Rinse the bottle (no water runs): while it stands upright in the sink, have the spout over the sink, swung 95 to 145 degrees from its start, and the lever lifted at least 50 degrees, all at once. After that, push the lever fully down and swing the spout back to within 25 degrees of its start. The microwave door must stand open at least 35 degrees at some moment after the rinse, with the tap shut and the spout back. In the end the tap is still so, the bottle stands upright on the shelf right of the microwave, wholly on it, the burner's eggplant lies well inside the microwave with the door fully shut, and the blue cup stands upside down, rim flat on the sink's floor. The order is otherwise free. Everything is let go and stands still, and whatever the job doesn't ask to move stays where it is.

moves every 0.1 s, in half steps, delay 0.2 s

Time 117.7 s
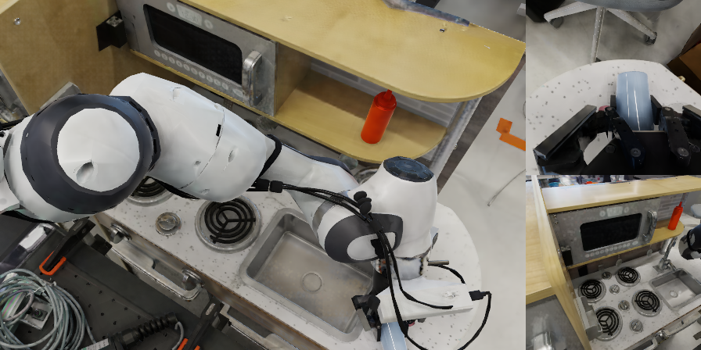C558 R557721305506590457401500486044e453599315

hold
hold
hold
R499498502499498502527
R499498502499498502527
R499498502499498502527
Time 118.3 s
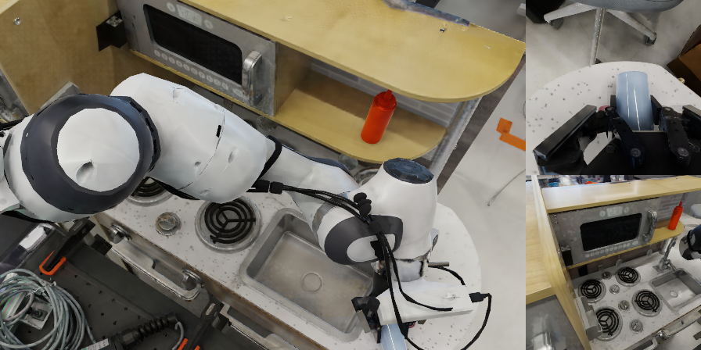C558 R557721304506590457401500486044e453599315

R500498500500500500520
R500464500514500504512
R500428500529500505500
R498424499544500507500e526370478
R492430502554502510500e541358461
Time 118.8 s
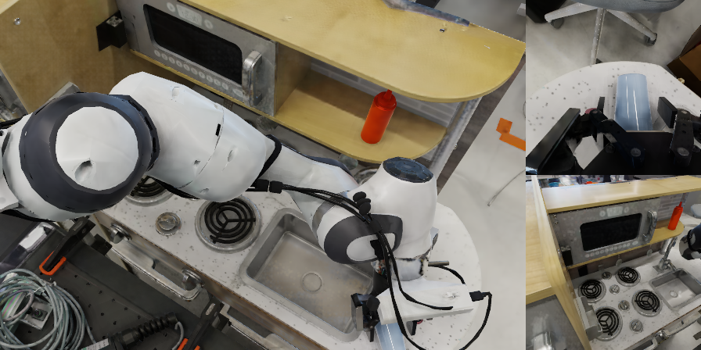C558 R558718304507591459401501484071e454595314

R486454504560502512500
R487472502562502513500
R492482502563502511500
R494488503561502510500
R498490503561502507500
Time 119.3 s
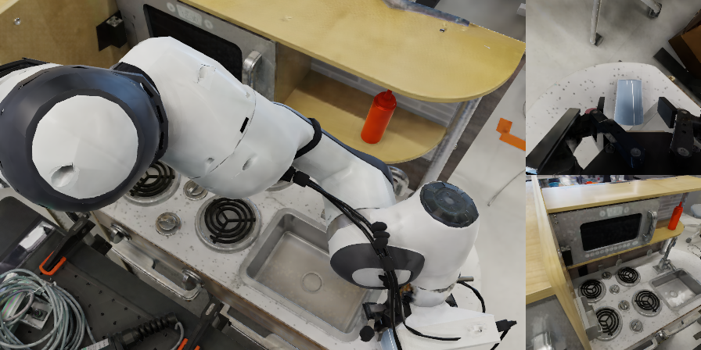C558 R558710303501599488401499484071e461578308

R502490504559502506500
R505488503557502505500
R505488503559502506500
R501486505561502507500
R502486504561502507500
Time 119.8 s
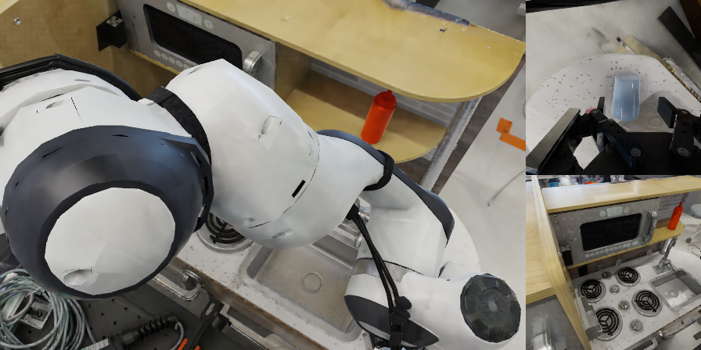C558 R557710302496598520401499484071e471570293

R507484504561502507500
R510484503561502507500
R515484506560502504500
R522486506560504504500
R525490505560504504500
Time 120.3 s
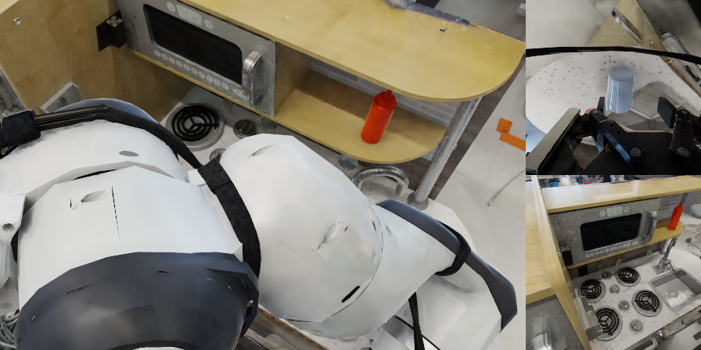C558 R555709300490585551401497484071e479569278

R527496502560504504500
R529504503544502500500
R529512503529502498500
R527512509516502496500
R526508515511502497500
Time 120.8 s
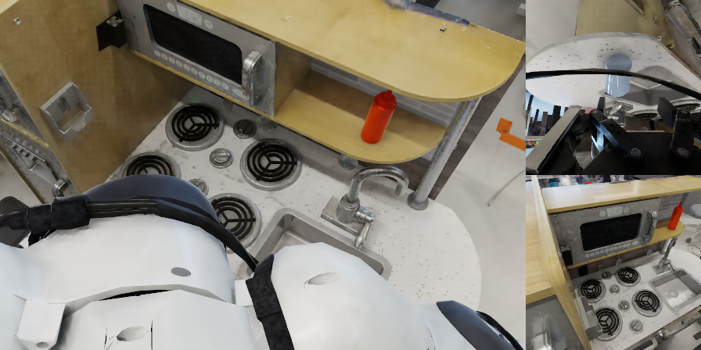C558 R555707299487568572401498485071e485572266

R524506514509502496500
R523506509508502498500
R518510501506502497500
R512508495
R508506493
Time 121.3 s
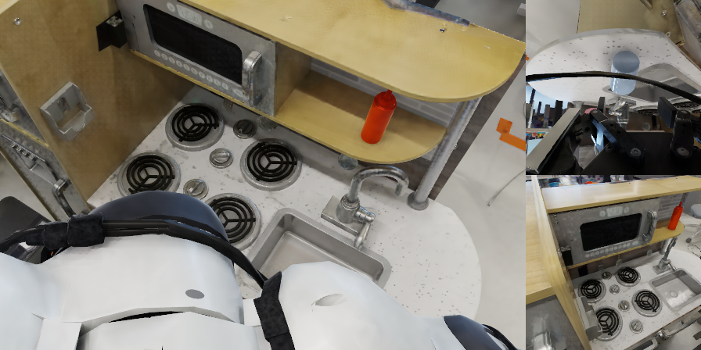C558 R557707302488565575401499485071e486575265

R506500494
R502496497
R500494500
R497496501
R497496501
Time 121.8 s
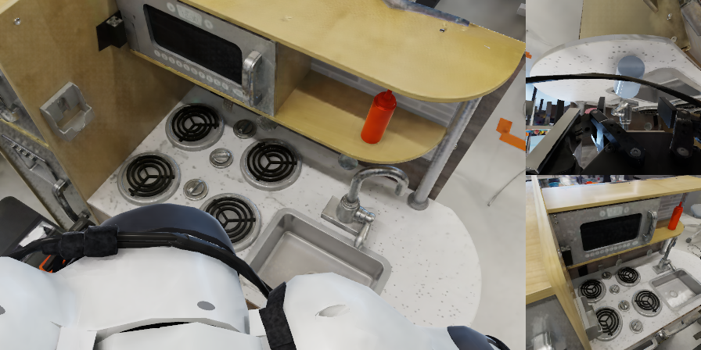C558 R558708300489564576401500486071e486578264

R497496501
R497498501
R497498501
R497498501
R497498501
R497498501
R497498501
R497498501
R497498501
R497498501
R497498501
R495524513499498502500
R494552527
R495564529499496502500
R499572525
R508572518
R516562512
R521552508
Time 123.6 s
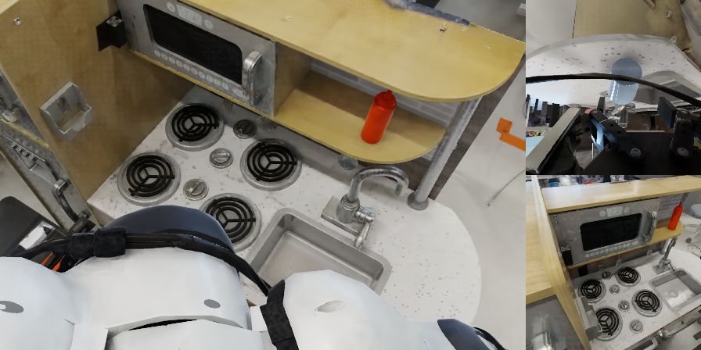C558 R555714305486563576401498483071e487581265

R522540506
R521534503
R521528503
R520526502
R520524502498502496460
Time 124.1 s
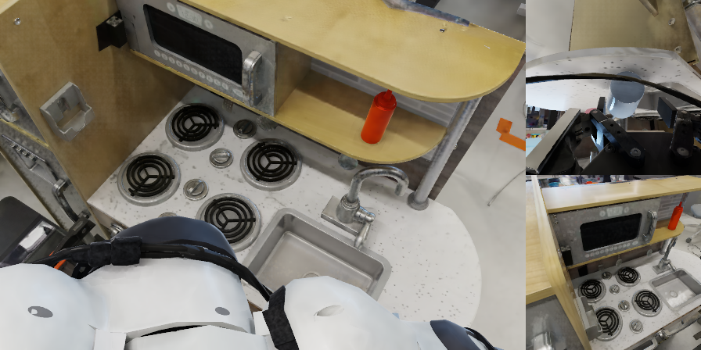C558 R555717306486563576402498483071e487585266

R518524501498502496460
R513522501499502497460
R509516501498502499460
R507510500500502500460
R504504498500502500460
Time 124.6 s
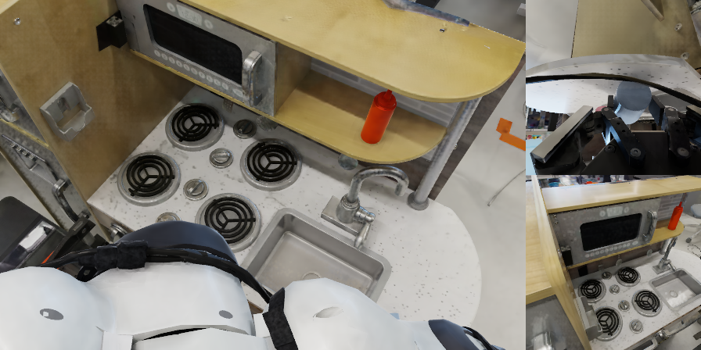C558 R557720306487564576401500483043e487587266

R499470502500502500460
R495438504499502502460
R492404509e489408498
R488376514e482380499
R479392509
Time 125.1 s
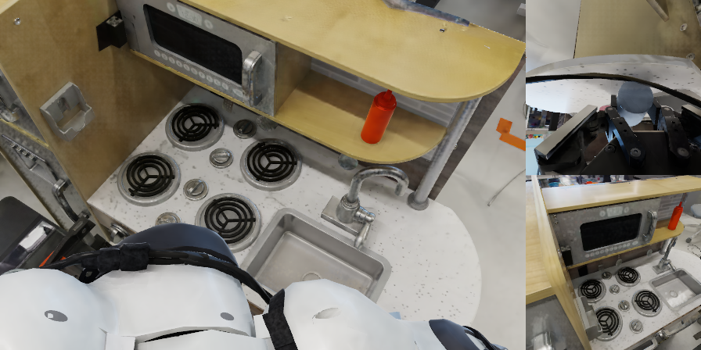C558 R559718307488564576401501484043e487586266

R469418501
R462450494497496505490
R458472492497496505490
R460480493497496505490
R465480493497496505490
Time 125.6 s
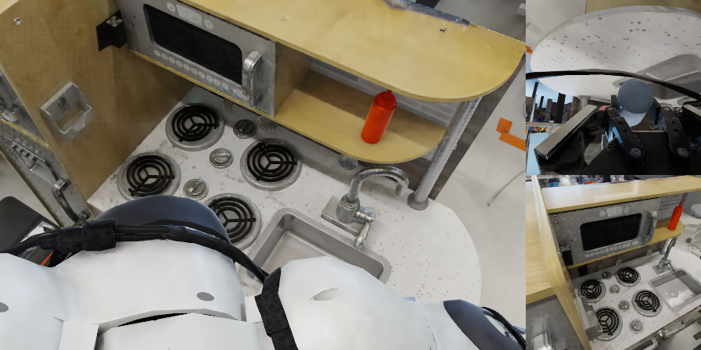C558 R560707309490564576401502485043e486577266

R471478495
R478480494
R482488494
R487498495
R492506498
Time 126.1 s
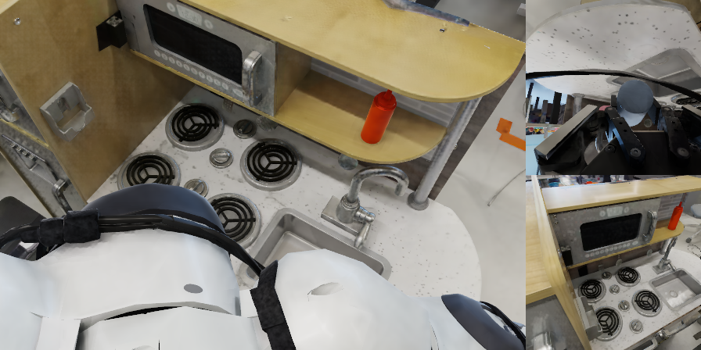C558 R557703308488564575401501483043e485574266

R497508498
R502508501
R506506501
R506504501
R506504501
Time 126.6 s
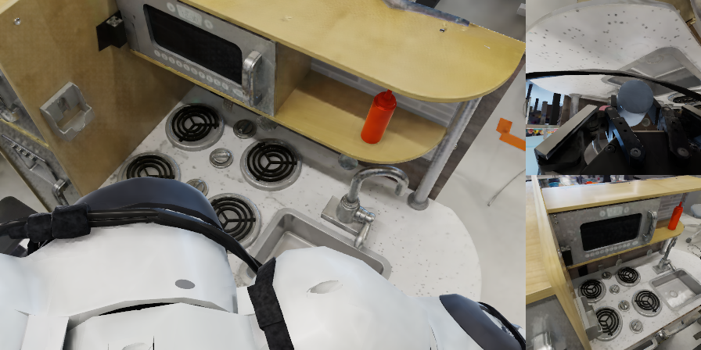C558 R556703308487565575401500484043e485572266

R506504501
R506504501
R506504501
R506504501
R506504501
R506504501
R504506500
R502506501
R500504500
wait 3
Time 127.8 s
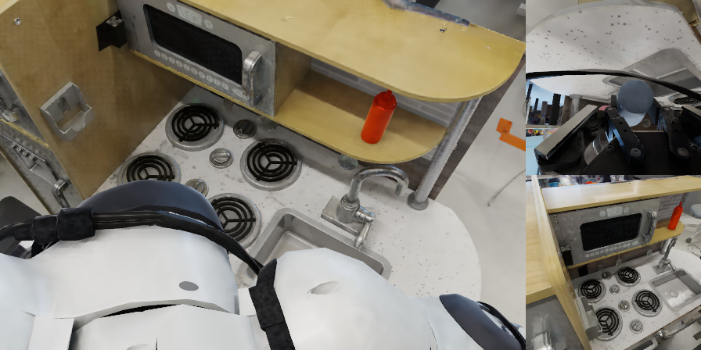C558 R556704308487565575401500483043e485573267

hold
R479500520500494500490
R457502542498488499490
R437504561497484498490
R421506572495478497490
R412508572491476495490
R411504566491476495490
R411498562492476493490
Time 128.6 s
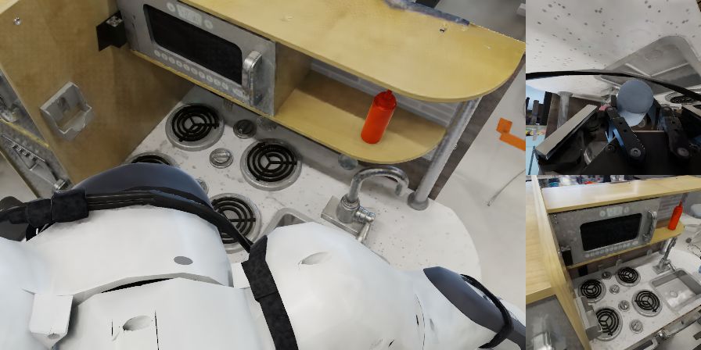C558 R549706319481565574403499476043e484573271

R412492558492476493490
R411488555494476494490e476452525
R411488555494476494490e475452523
R411488555494478494490
R412488553494478494490
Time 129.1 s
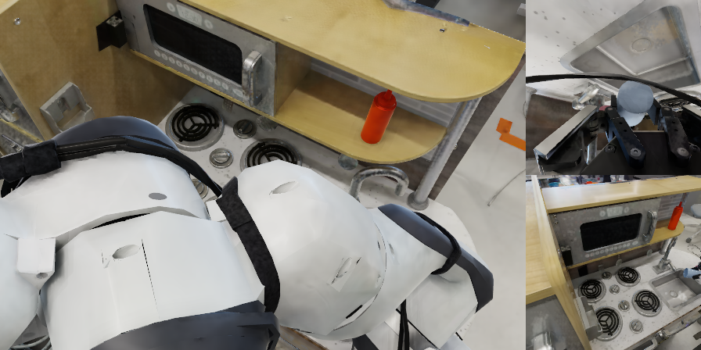C558 R536709333473568568407499464043e480571279

R409490554492476493490
R408490556492474493490
R409490554492474493490
R431488532478514522490
R453486510464552551490e481468512
